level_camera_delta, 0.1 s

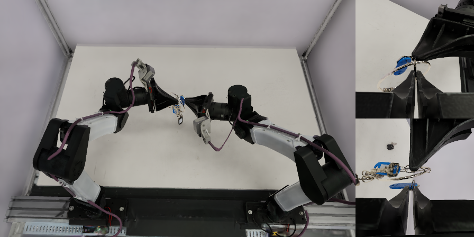R 31 749 495, -95 20 23, -10 -93 36, 2. L -16 743 501, 98 2 21, 20 -36 -91, 2. Camera 956, 0 87 50, 100 0 0

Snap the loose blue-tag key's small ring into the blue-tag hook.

R534492501502501501498 L489503502499498520498
